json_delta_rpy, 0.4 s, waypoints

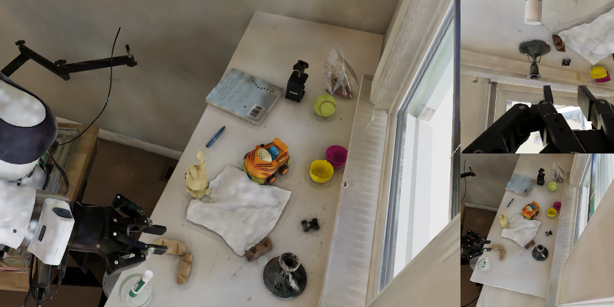R 517 -317 192, 77 15 -62, -20 98 -1, 33. Camera 656 -590 822, -3 60 -80, 100 5 0

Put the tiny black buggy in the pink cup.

{"arm": {"position": {"x": 151.7, "y": 60.0, "z": -29.0}, "rotation": {"roll": -4.1, "pitch": 18.5, "yaw": 0.1}, "grip": 0.44}}
